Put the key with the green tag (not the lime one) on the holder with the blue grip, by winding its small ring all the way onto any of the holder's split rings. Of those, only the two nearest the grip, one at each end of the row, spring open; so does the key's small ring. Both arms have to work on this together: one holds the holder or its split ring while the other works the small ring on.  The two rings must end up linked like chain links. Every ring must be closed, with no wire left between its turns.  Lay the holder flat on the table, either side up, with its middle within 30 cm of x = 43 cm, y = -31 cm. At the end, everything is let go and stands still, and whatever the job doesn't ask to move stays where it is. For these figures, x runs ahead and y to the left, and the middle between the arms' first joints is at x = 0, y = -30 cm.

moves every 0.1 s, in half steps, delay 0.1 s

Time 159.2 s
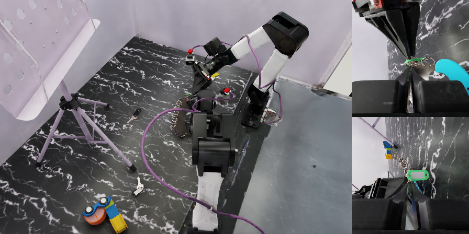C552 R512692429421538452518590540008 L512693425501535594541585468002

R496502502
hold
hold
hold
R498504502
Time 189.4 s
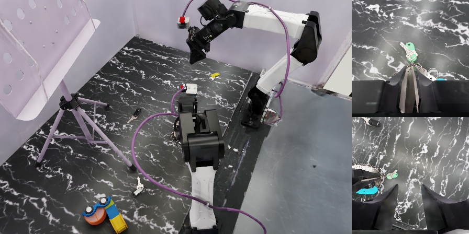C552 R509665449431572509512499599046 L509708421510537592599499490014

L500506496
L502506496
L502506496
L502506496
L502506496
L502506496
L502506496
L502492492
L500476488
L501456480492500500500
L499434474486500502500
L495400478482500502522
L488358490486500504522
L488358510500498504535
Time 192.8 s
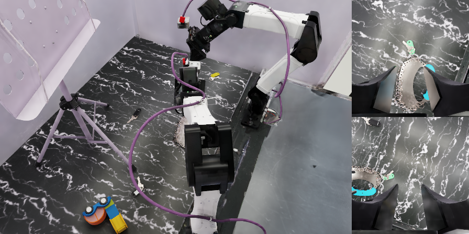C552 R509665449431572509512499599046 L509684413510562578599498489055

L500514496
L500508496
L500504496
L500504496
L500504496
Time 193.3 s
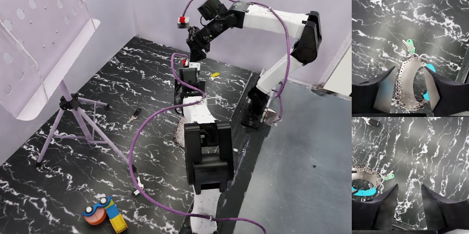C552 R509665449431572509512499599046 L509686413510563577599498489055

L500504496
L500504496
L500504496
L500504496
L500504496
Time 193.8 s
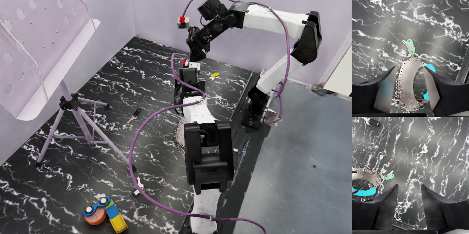C552 R509665449431572509512499599046 L509686413510563577599498489055

L500504496
L500504496
L500504498
L500504498
hold
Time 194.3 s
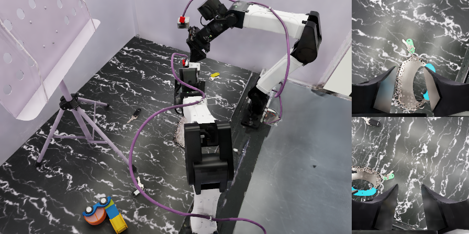C552 R509665449431572509512499599046 L509686413510563577599498489055

done
